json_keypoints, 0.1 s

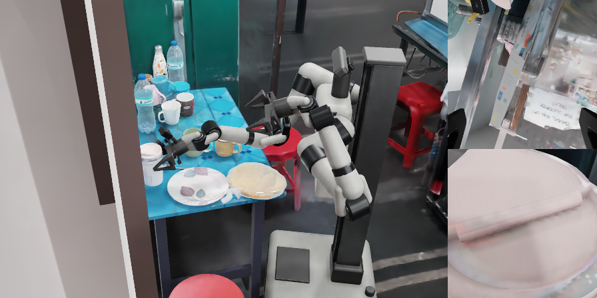R 634 152 134, 81 49 -33, 52 -86 -1, 83. L 279 252 410, 92 0 -39, -13 94 -31, 89. Camera 179 1574 1199, 11 -82 -56, -99 -13 0
{"right": {"points": [536.8, 93.1, 173.9, 607.1, 195.7, 134.3, 660.1, 107.8, 133.6]}, "left": {"points": [168.2, 252.5, 457.0, 271.8, 303.4, 393.3, 285.8, 200.7, 427.6]}}

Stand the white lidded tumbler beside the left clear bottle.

{"right": {"points": [549.3, 62.5, 174.4, 623.0, 160.8, 134.6, 671.0, 78.1, 134.1]}}
